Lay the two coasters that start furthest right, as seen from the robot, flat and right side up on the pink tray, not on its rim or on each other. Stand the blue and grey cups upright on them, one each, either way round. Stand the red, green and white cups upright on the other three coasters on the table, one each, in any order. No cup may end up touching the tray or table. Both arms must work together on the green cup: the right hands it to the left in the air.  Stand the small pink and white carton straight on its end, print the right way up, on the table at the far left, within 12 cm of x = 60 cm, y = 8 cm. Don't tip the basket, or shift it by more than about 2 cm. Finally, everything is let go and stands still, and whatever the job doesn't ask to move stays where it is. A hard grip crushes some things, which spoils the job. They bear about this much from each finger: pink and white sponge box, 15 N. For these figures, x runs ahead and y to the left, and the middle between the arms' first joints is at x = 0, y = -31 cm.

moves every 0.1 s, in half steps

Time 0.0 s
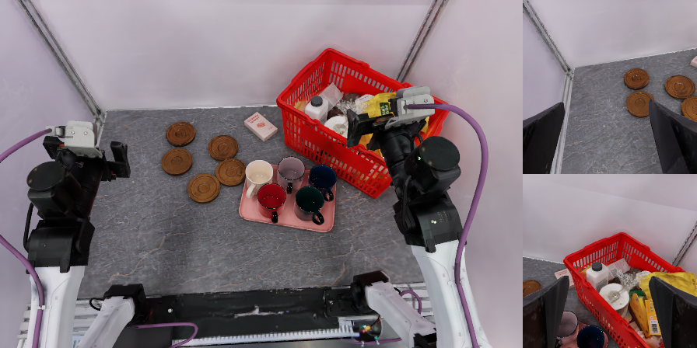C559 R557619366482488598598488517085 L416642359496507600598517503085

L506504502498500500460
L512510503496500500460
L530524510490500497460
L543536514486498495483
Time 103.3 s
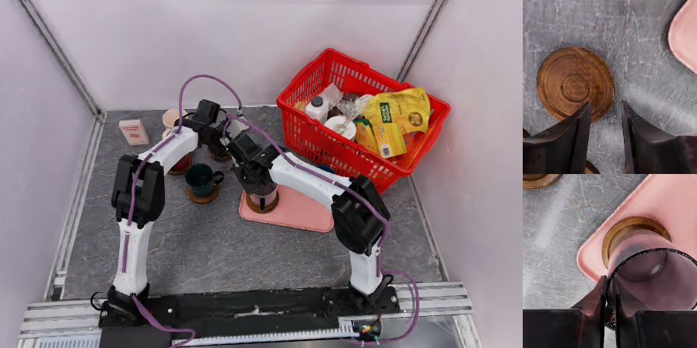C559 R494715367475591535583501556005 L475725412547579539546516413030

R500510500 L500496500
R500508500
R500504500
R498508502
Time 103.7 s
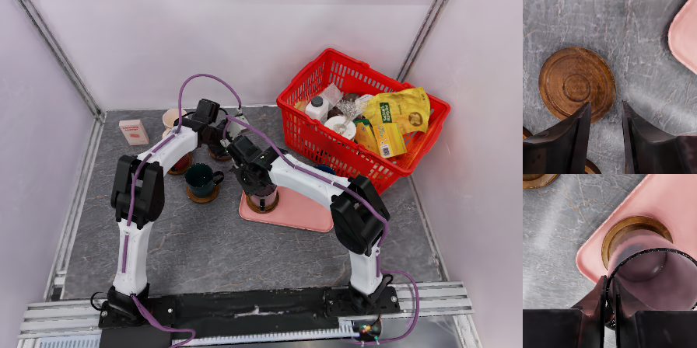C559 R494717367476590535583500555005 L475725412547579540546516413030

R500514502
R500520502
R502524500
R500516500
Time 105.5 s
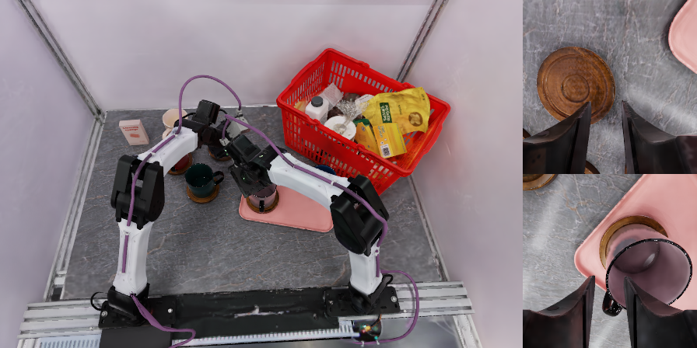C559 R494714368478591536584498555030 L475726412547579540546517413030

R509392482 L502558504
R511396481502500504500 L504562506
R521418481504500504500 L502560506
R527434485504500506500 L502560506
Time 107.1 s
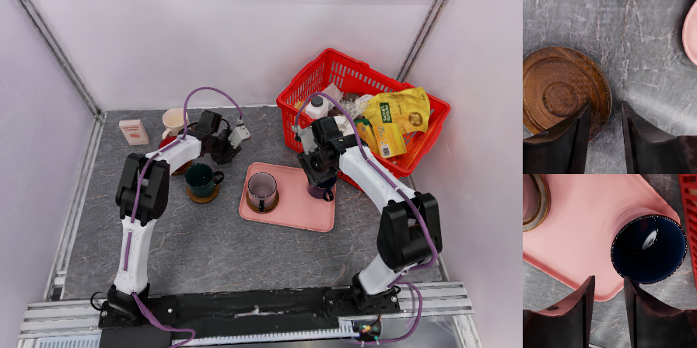C559 R543711373482592534587499550030 L476736412547579540546517413030

R502496508510488509500
R498492506508490508500
R496488502508492506500
R498486502506494506500 L500504498
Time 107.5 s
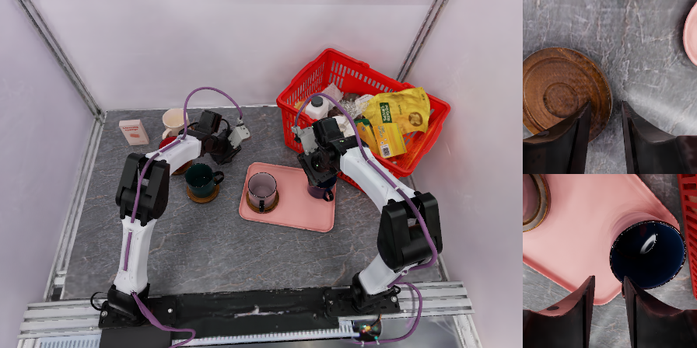C559 R543712374480592535585499552030 L476736412547578540546517413030

R498488500506494506500 L500504498
R500488500506496506500 L500504498
R500488498506496506500 L500504498
R500488500504498504500 L500504498
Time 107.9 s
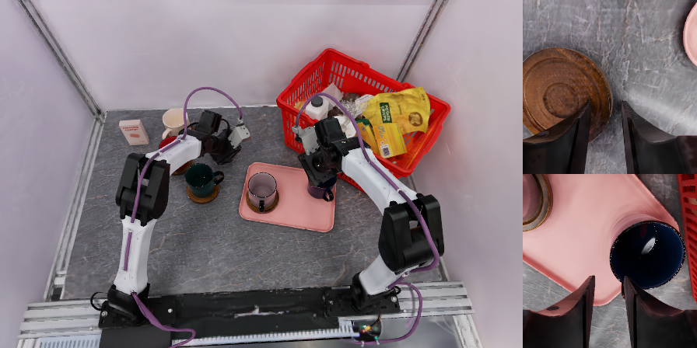C559 R543711374477591536584500554030 L476736412547578540546517413030

R498492500 L500502498
L500502498
hold
hold
L498502498
L500502498
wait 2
L498502498
L498502498
L498502496
L498502496
L498502496
L498502496
L498502496
L498502496
L498502498
R502510504 L498502498
R502520508 L498502496
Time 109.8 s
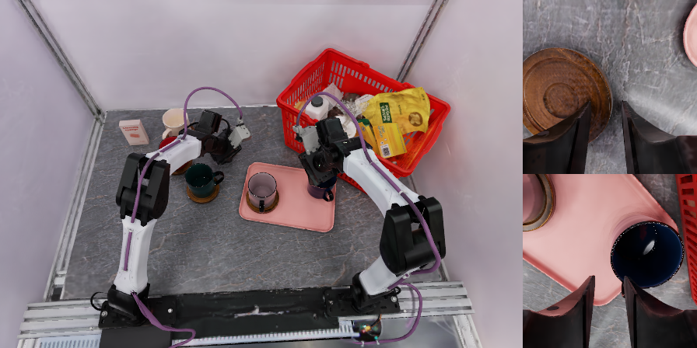C559 R542710374476590537584500554030 L476736413547578540546517413030

R499542514 L498502496
R497566518
R495578516 L498502496
R495574516
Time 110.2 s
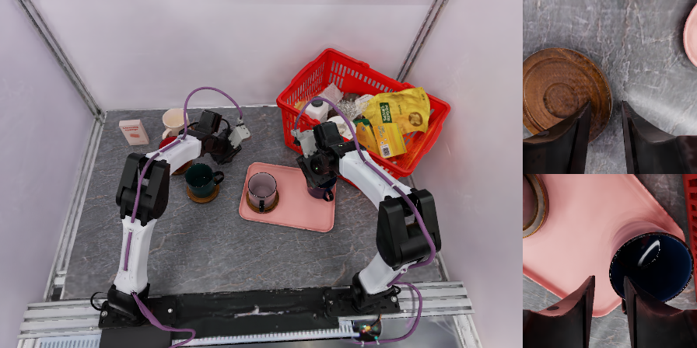C559 R542718376477591535584501554030 L476736413547578540546517413030

R493550518 L498502496
R495532516
R495520512
R500516506 L498502496
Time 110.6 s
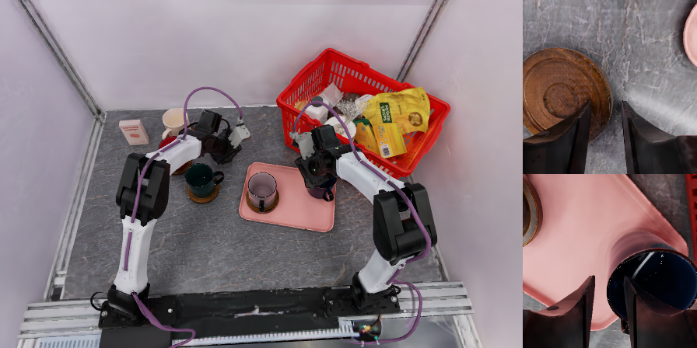C559 R541722378476590537584500554030 L476736413547578540546517413030

R502514500 L498502498
R502516496
R502516494
R502516494 L500502496
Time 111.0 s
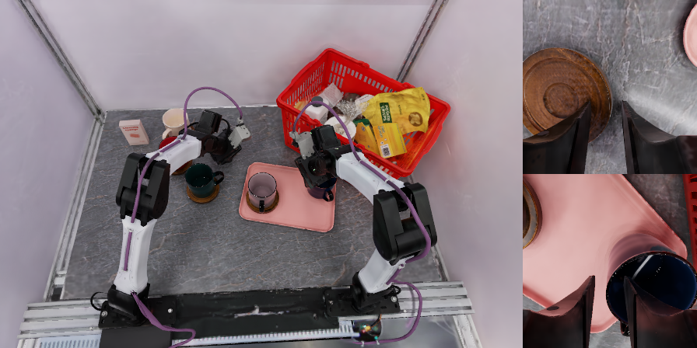C559 R541722378476590537584500554030 L476736413547578540546517413030

R502514496496500498470 L500502496498500502471
R502508498498500498470 L500502498498500502471
R502504500500500500482 L498504496498500502481
R502502500500500500495 L496504498498498502489
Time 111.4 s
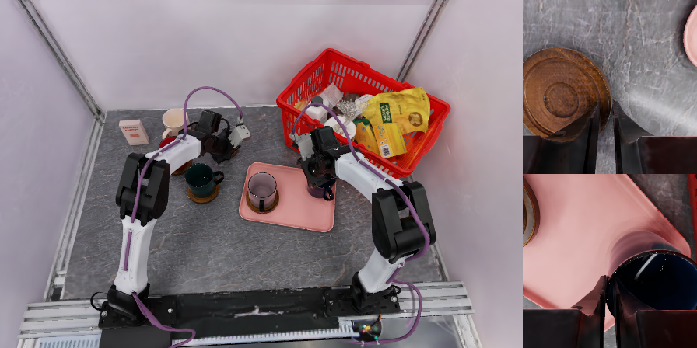C559 R541723378476590536584500554006 L476736413548578541545518413013

R502500500500500500495 L496504498498498502489
R500500498500500500495 L496504498498498502489
L496504498
L498504498
R500490500 L498496500
R500480502 L498490502500498500490
R498448504 L500468504504498498490
R498418508 L502448508508498496490
R498396508 L504422506508498496490
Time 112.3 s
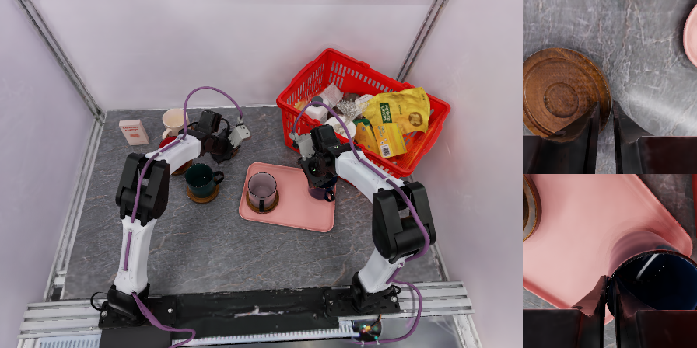C559 R542721377477592533584501554006 L476736412548578540545517413013

R497382516506500502495 L508394506508498496490
R504390502508502502495 L530366506510500495490
R513400481506504500495 L553336513516500493490
R528408455506508500496 L596316509525500487490
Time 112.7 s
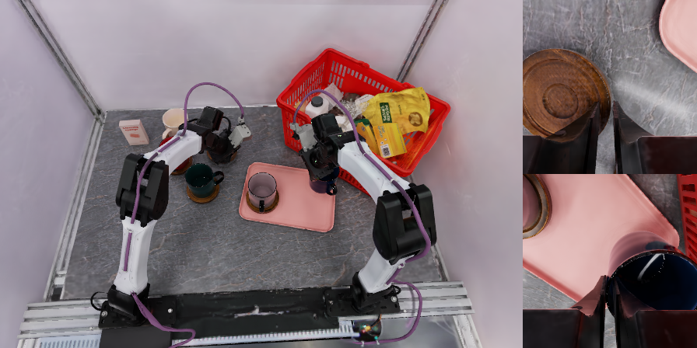C559 R542712376478592532584502554006 L477732407545583532545510411013

R541404440510514503496 L628304507531500486490
R564412419514520503495 L653316490533500484490
R582436392510524503496 L663326481533498482490
R599470371504528500495 L662352475531494480490
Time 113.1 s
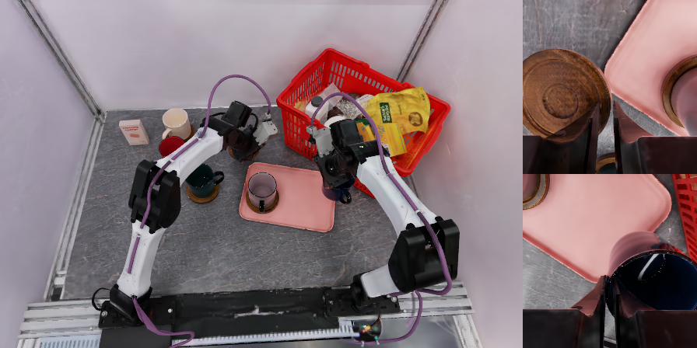C559 R551703364479591537589501546006 L498719400547582532541511409013

R605490367502528500495 L658372470529492480490
R605508371504528500495 L654396466527490481490
R603516377504524500495 L654418462525488481490
R588520391506516500495 L653450452521488483490
